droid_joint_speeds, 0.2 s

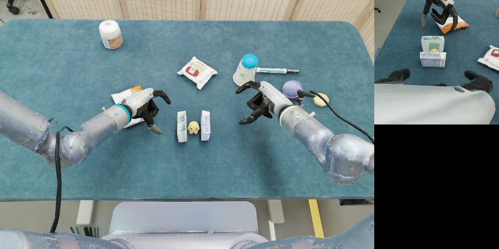R joints 16 -87 41 -109 -26 39 -37, 393 -145 113, -2 85 -53, 100 3 0, 90, tips -18 81 126, -32 158 128, -32 79 86, -47 75 74, -63 69 70. L joints -60 -88 -1 -96 33 56 -2, 392 64 56, -15 -70 -69, 98 -21 0, 91, tips 5 75 130, 20 154 137, 27 73 101, 42 71 88, 56 65 74. Camera -2 4 708, 49 -1 -87, 1 -100 2

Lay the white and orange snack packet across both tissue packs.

[0.00, 0.00, 0.00, 0.00, 0.00, 0.00, 0.00, 0.06, 0.000, 0.000, 0.000, 0.000, 0.000, 0.000, 0.000, 0.000, 0.000, 0.000, 0.000, 0.000, 0.000, 0.000, 0.000, -0.20, 0.36, 0.18, 0.12, 0.30, -0.48, 0.05, 0.06, 0.000, 0.000, 0.000, 0.000, 0.000, 0.000, 0.000, 0.000, 0.000, 0.000, 0.000, 0.000, 0.000, 0.000, 0.000]
